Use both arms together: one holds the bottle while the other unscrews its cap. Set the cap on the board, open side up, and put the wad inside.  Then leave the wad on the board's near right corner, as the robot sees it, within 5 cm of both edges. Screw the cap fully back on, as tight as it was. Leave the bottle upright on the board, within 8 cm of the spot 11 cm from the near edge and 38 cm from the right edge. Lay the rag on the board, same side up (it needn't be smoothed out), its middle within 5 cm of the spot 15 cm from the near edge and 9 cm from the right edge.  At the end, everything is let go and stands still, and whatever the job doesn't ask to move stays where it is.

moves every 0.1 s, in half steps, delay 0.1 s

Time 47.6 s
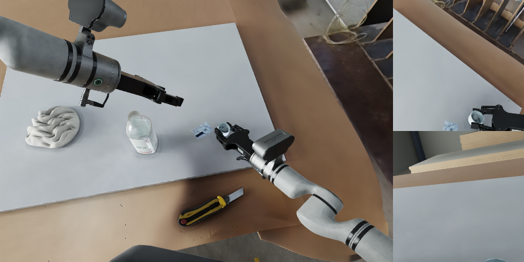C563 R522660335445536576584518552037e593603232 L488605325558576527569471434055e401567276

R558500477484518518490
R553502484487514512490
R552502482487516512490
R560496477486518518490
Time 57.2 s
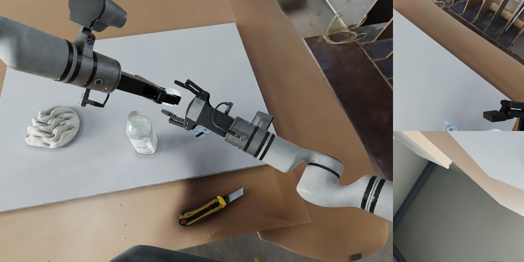C563 R488608326415501553457557430062e595581253 L488605325558576527569471434037e401567276

R552540500507498489500
R553532490514498478500
R548522480521498469500
R544516477521498469500
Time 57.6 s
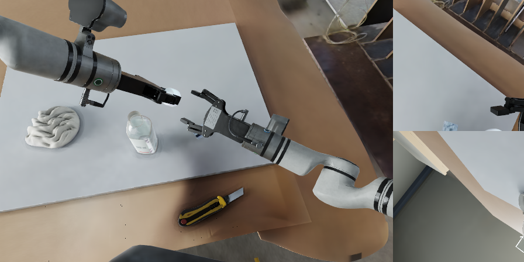C563 R497615325415506552465566434062e598578251 L488605325559576527569471434037e401567276

R544516481517500472500
R527508489550494460500e525502471
R512504499582488446500e513522474
R502504500590486443500
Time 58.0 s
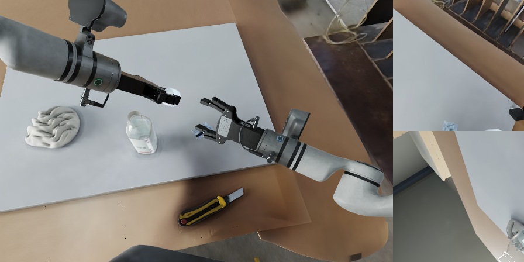C563 R503617322416514552488590458062e604576246 L488605325559576527569471434037e401567276

R500504500588486444500
R500502498590484443500
R500502498590484443500
R500502500590486443500
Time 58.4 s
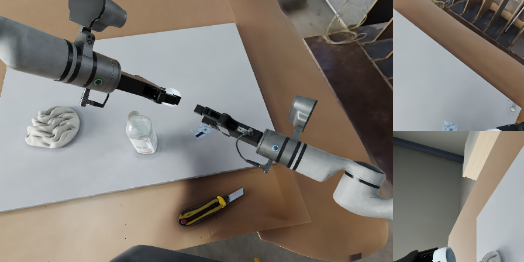C563 R504618322416514552530592525062e605580243 L488605325559576527569471434037e401567276

R500502500590486443500
R500502498590486443500e499510492
R500502500590486443500e500506496
R481508496550490466500
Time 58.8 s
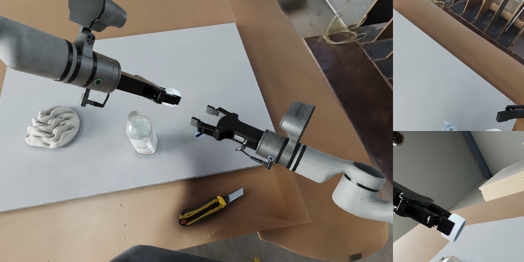C563 R504618321416514552554535577062e605584240 L488605325559576527569471434037e401567276

R463518494516496484500
R442524488507498489500
R432526486507496487500
R434524485507496487500e468516524
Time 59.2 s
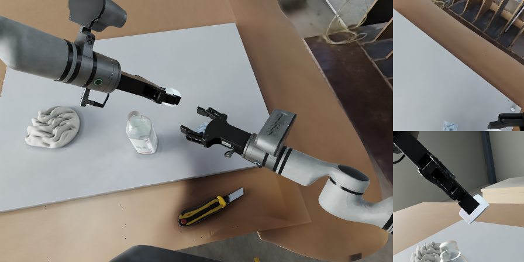C563 R496622320417518552555515582062e601588242 L488605325559576527569471434037e401567276

R440522489507498489500
R449520490503498492500
R455516491505498491500
R463512492503498494500
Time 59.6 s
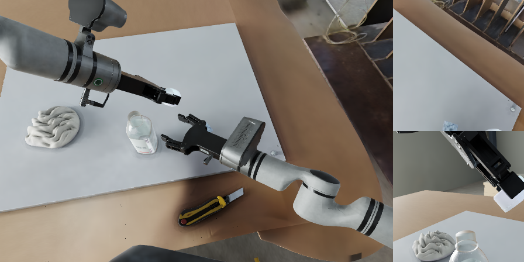C563 R485627318417523552554506584062e596592245 L488605325559576527569471434036e401567276

R469508495504498496500
R484504498
R488504497
R488504499502500496500
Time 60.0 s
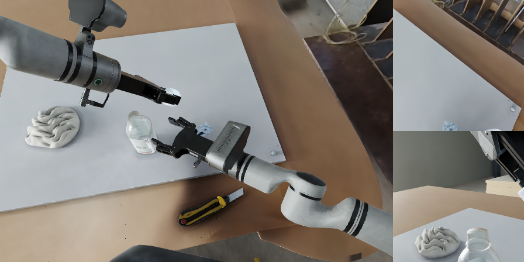C563 R480629317417524551553503585062e592594246 L488605325559576527569471434037e401567276

R486504500
R486502498
R488504497502500498500
R490504499
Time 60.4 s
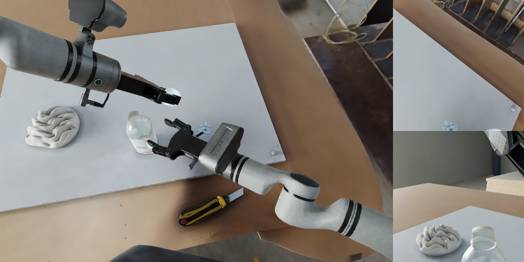C563 R477630316418525551553502585062e590595246 L488605325559576527569471434037e401567276

R488504499502500498500
R492500499
hold
hold
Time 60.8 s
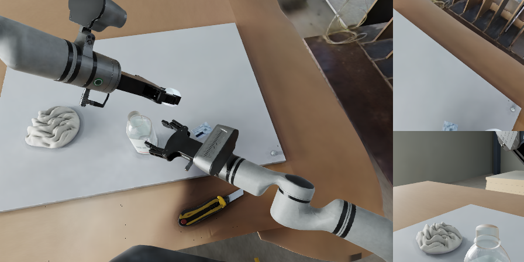C563 R476631316418526551553501585062e589596247 L488605325559576527569471434037e401567276

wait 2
L496506504498500504490e507498505
L483522512494500515490e520492520
L470540520487500528490e540484534
L456552517482498538490e558474546
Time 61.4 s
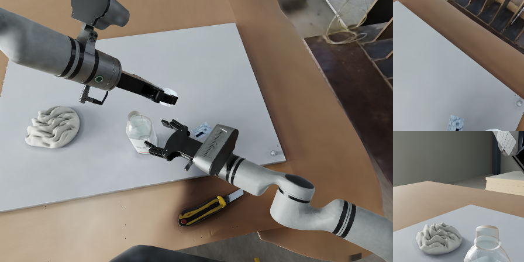C563 R476631316418526551553501585062e589596247 L485609326552581525572473435037e404565278

L445548508477498547490e572466548
L435536497476500551490e582460545
L434516487475500549490e583458539
L437500481477498545490e576460528
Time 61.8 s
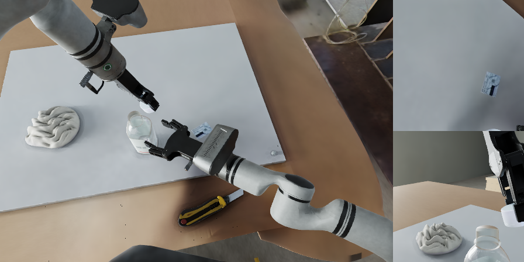C563 R476631316418526551553501585062e589596247 L472617328522597511579488440037e417559287

L451488479482496536490e563464519
L472488485491498523490e539478510
L489494493497500510490e517492504
hold
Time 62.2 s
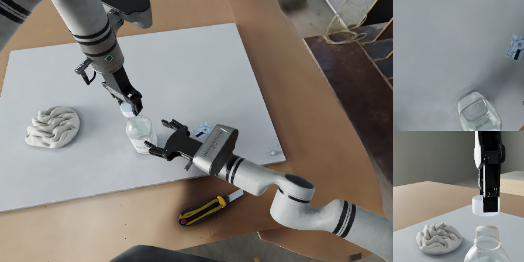C563 R476631316418526551553501585062e589596247 L463616324501600501582500443037e428553290

hold
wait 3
R485500510
R470502520
R453502526
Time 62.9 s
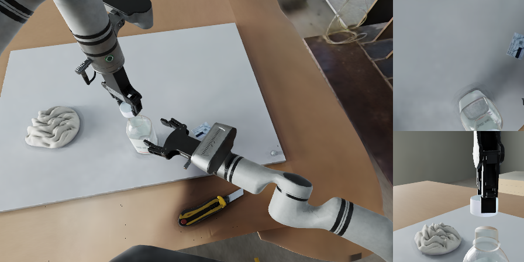C563 R474631318418526552553500585062e587596248 L463616324500600500582500443037e428553290

R449502526
R463498514
R467498512
R470500518
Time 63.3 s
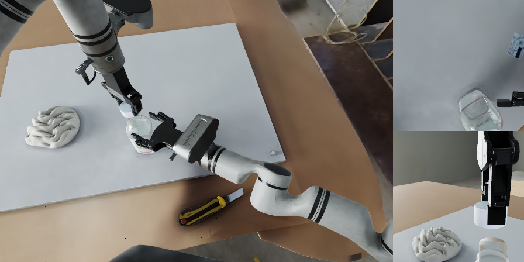C563 R467631322418526552553500585062e579597253 L463616324500600500582500443037e428553290

R468500516
R475500509
R481502506
R485504506
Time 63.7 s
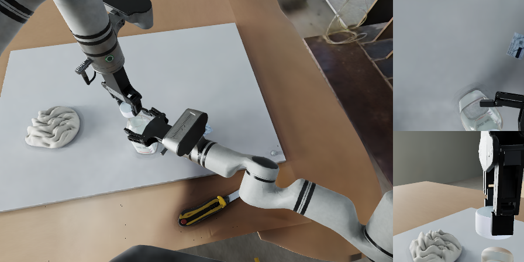C563 R462632326418526552553500585062e574596255 L463616324500600500582500443037e428553290

R487506506
R488504503
R492506501
R494510499
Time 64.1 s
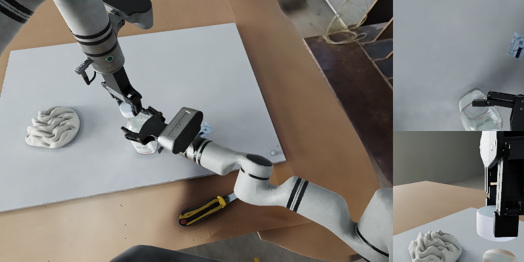C563 R460633327418526552553500585062e571596256 L463616324500600500582500443037e428553290

R496514500
R498510500
R500504498
hold
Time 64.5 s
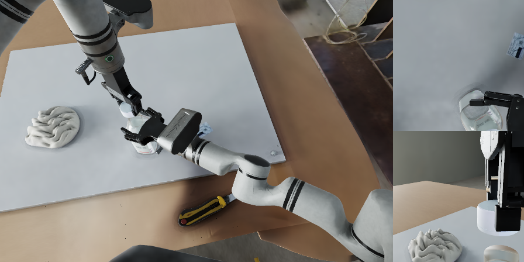C563 R459634327418526551553500585062e570597256 L463616324500600500582500443037e428553290

hold
hold
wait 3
R500502500500500500475
R500502500500498500475
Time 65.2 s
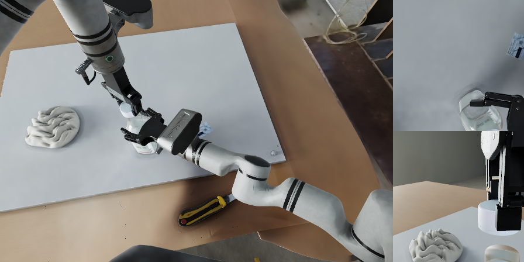C563 R459634327418526551553500585059e570597256 L463616324500600500582500443037e428553290

R500502500500498500482
R500500500500500498483
R500500500500500500483
hold
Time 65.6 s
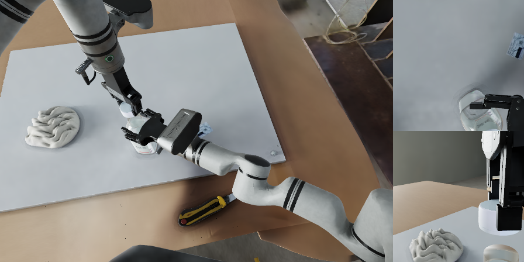C563 R459634327418526551553500585056e570597256 L463616324500600500582500443037e428553290

hold
hold
hold
L500510500500500500506
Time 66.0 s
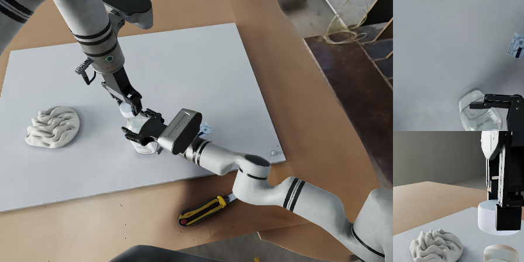C563 R459634327418526551553500585055e570597256 L463616324500600500582500443037e428553290

L500520502
L500528502
L500526502
L500522502
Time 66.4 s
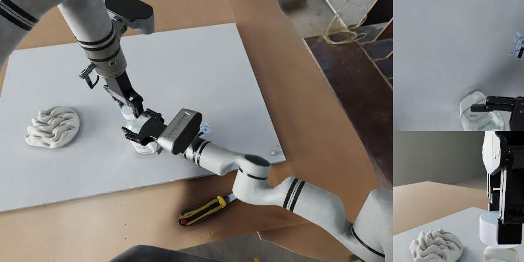C563 R459634327418526551553500585055e570597256 L463620324500600500582500443037e428554290

L500520502e492498499
L500520500e492498497
L498516502
L496516502
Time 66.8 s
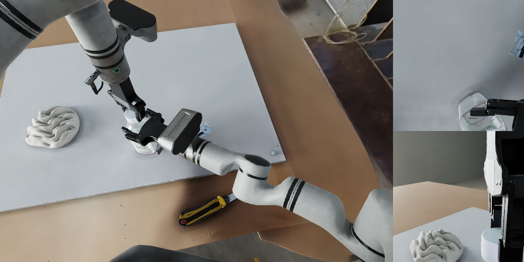C563 R459634327418526551553500585055e570597256 L464624324500600500582500443037e427555290

L496518502
L496512502500548500500
L498506500500594500500
L496504502500574500500
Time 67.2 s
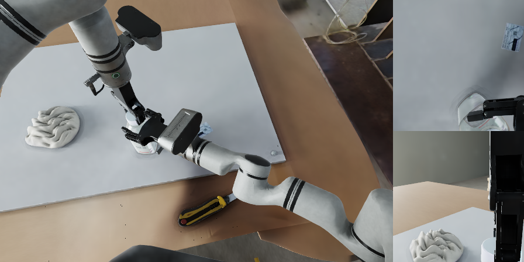C563 R459634327418526551553500585055e570597256 L464626324501600500557499418037e426557290

L496506502502546502500
L496506502502538502500
L496506502500538500500
L496506502500538500500
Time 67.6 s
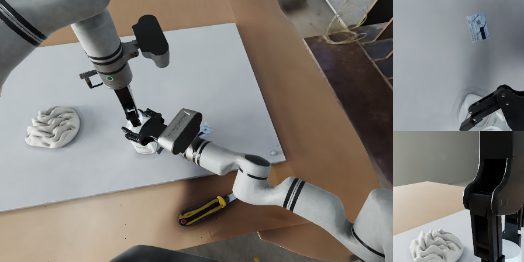C563 R459634327418526551553500585055e570597256 L464627324500600500530500405037e426556290

L496506502500538500500
L496504502502540500500
L496504502502538500500
L496502502502568502500
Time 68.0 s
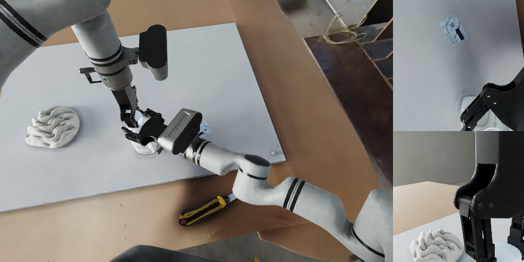C563 R459634327418526551553500585055e570597256 L464628324501600500501500400037e426557290

L496502502500598502500
L494502503500608500500
L494502503502606500500
L494502503502604500500
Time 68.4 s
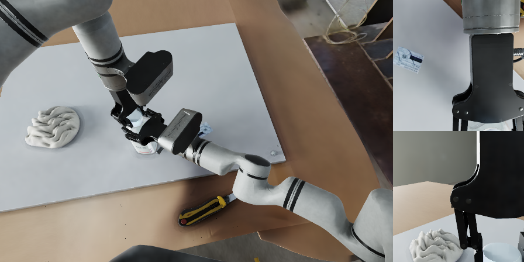C563 R459634327418526551553500585055e570597256 L464628324500600499434500424037e426556290

L494502503502606500500
L494500503502598500500
L496500504502588500500
L496500502500548502514
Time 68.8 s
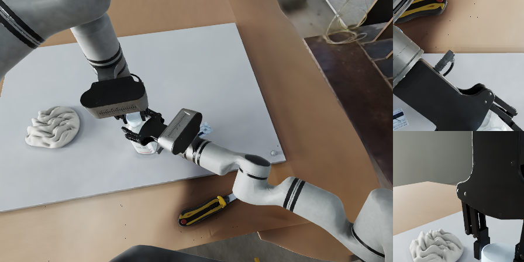C563 R459634327418525551553500585055e570597256 L463628324501600500400501491037e425555290

L498500502500510502513
R502504502 L498500502500500500510
hold
hold
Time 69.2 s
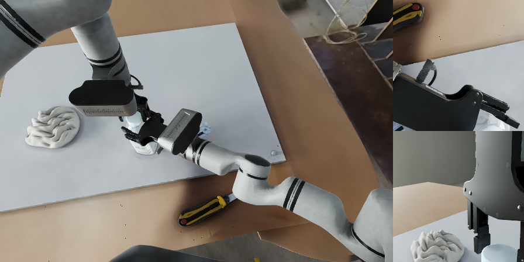C563 R459634327417525551552500585053e570597256 L463628324500600500400500503049e425555290

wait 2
L502490500
L502480500
L502474500
L498476502
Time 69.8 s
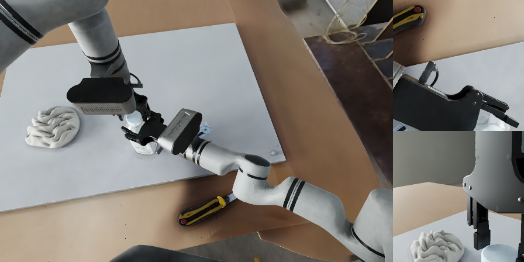C563 R459634327417525551552500585053e570597256 L463626324500600500400500504050e426554290

L498476502
L498474502
L500474502502500500508
L500474502502500500508
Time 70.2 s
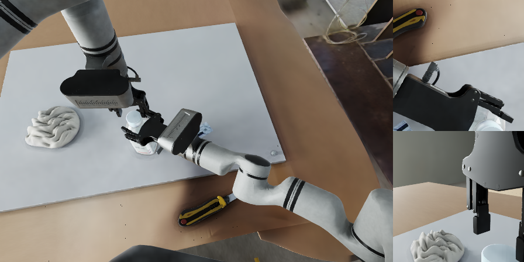C563 R459634327417525551552500585053e570597256 L463621324500600500400500504051e426551290

L498474500500500500509
L498474502500500500505
L498476502
L500476502
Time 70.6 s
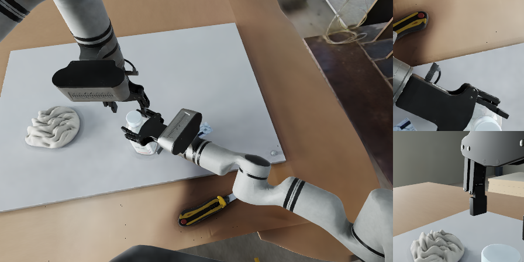C563 R459634327417525551552500585053e570597256 L463617324501600500400501504061e427549290

L498484502
L498492502e500486498
Le500488498
hold
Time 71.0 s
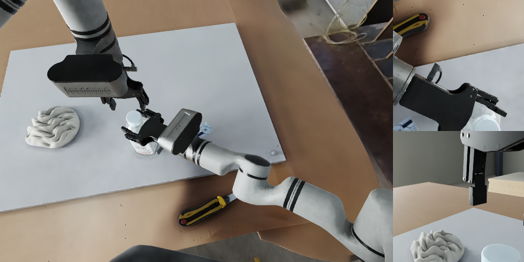C563 R459634327417525551552500585053e570597256 L463614324501600500400501504061e427547290

hold
hold
hold
R500502500500502498514
R500502500500502498510
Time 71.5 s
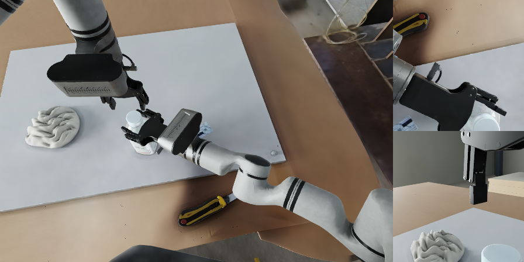C563 R459634327418526551553500585054e570597256 L463614324501600500400501504061e427546290

R502502502500500500508
R498494500
R498494500
R498494500
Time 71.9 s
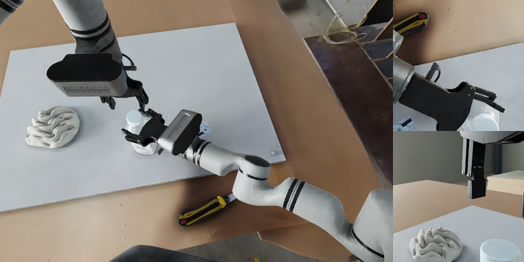C563 R459635327418526551553500585062e570597256 L463614324501600500400501504061e427546289

R498494500
R517492488
R536490478
R559494473
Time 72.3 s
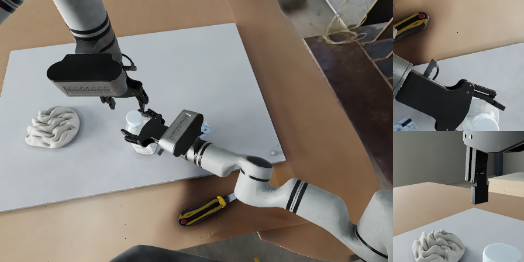C563 R461633325417525550552500585062e573597255 L463614324500600500400500504061e427546289

R569494472
R570494474
R572498480
R577498483
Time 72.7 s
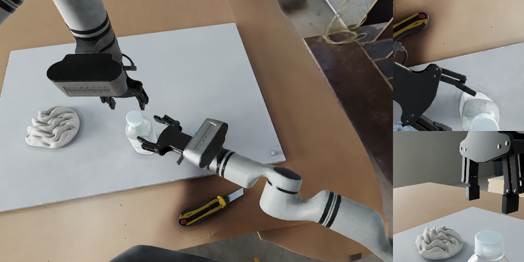C563 R473631319417525550552500585062e585596250 L463614324501600500400501504061e427546289

R577498485
R549500490
R549500492
R559496485
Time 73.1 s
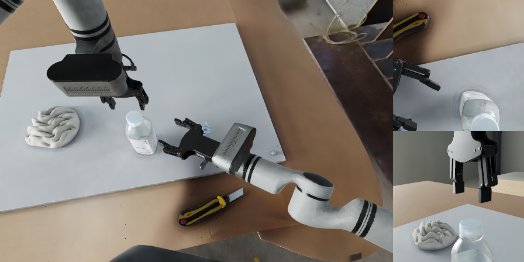C563 R485630316418525551553500585062e596592245 L463614324501600500400501504061e427546289

R577498487
R549500490e533468488
R549500490e531464490
R559494487494502503500
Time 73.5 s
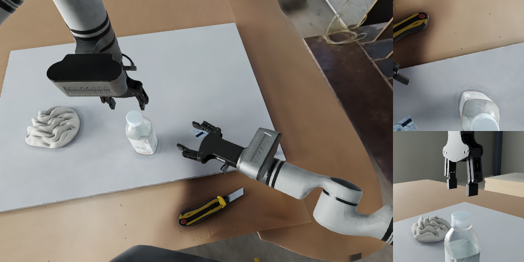C563 R496630314418526551552499585062e603586240 L463614324501600500400501504061e427546289

R577494489
R549498492
R549498492
R559496485
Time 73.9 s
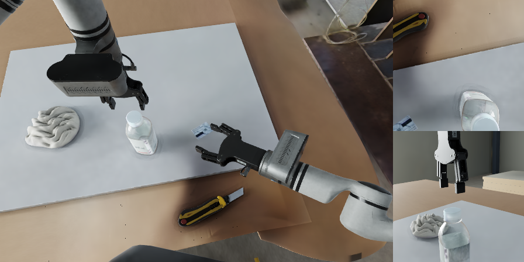C563 R507628311418526551552500585062e610578237 L463614324501600500400501504061e427546289

R577498487
R549498490
R549498490
R561496485
